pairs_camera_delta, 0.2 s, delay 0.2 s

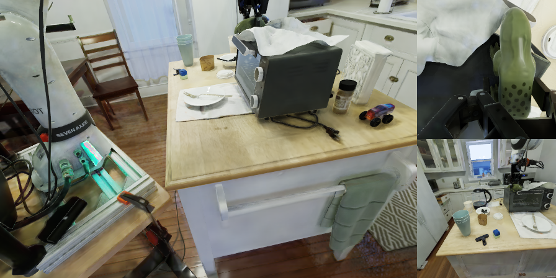R 166 -436 772, 10 78 62, -55 -48 69, 51. Camera 396, -11 -78 -62

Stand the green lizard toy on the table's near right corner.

position x=+0 y=+1 z=+1 grip=-49
